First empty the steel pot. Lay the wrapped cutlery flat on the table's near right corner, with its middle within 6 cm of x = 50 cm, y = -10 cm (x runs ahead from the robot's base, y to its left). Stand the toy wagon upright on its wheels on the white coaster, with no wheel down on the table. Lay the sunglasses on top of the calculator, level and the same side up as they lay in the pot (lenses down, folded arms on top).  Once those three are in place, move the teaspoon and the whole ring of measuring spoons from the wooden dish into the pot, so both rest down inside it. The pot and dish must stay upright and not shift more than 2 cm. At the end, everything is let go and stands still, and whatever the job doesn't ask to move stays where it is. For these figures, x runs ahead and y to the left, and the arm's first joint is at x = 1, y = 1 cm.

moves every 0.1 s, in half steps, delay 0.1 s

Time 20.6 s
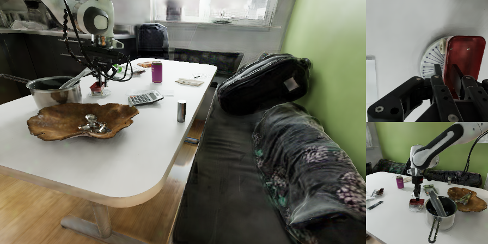C529 R410576457485599499402485489020e395463349

R499500494
R501500496
hold
hold
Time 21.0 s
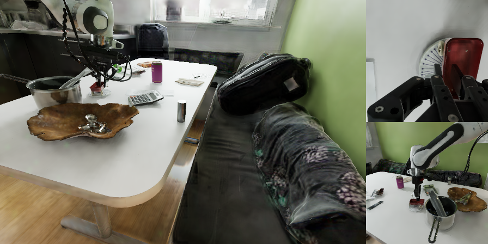C529 R409576456485599499402485489020e395462349

hold
hold
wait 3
R500472502
R500444502
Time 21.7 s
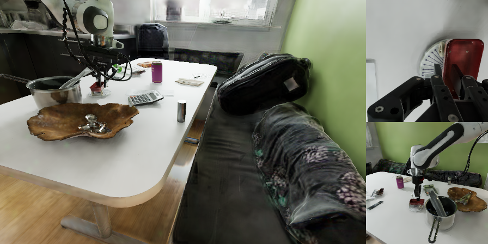C529 R410576456485599499402485489020e395461349

R500402500502504498500
R499372496502508498500
R493352486503516496500
R490346478503522495500
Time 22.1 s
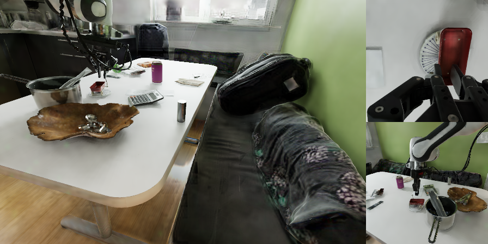C529 R410557459487599503401487494020e393451345

R480376459506532493512
R473408443506540489512
R467448434509544488520
R463474431513546484512
